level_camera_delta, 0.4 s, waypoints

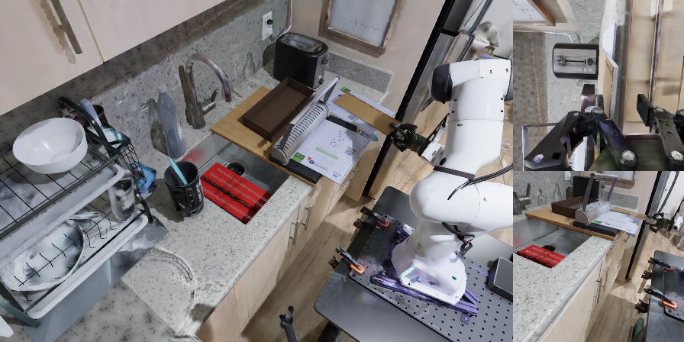R 576 927 1010, -67 0 74, 3 100 3, 45. Camera 1074, 0 77 64, 100 0 0

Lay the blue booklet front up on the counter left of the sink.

R481495501496498504499
